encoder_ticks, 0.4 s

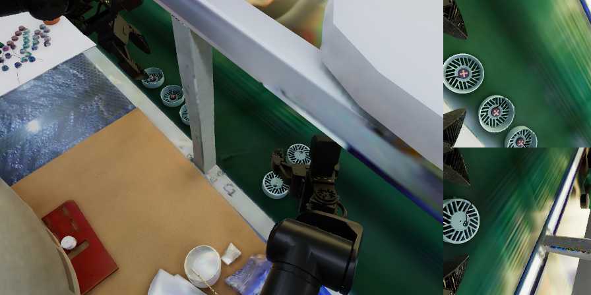R joints -20 -16 25 -79 -8 26 25, 587 -59 23, 63 57 -53, 67 -74 0, 91. L joints -13 61 -19 -96 31 50 -35, 471 398 45, 39 -31 -87, -61 -79 1, 92. Camera 175 -224 708, 35 38 -86, 74 -67 0
1819,1869,2327,1147,1953,2342,2338,91,1898,2745,1836,956,2399,2617,1647,92

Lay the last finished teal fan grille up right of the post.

1815,1832,2343,1075,1905,2399,2314,92,1898,2745,1836,956,2399,2617,1647,92
